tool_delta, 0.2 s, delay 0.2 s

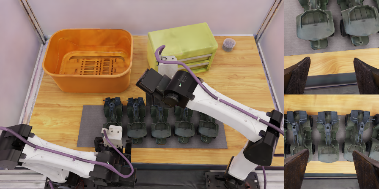R 69 725 420, 2 76 65, 100 -2 0, 74. L -107 868 290, 9 51 85, 99 0 -11, 74. Camera 969, -1 86 51, 100 1 0

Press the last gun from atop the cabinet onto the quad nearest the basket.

R493553520508501505428 L500500500500500500501
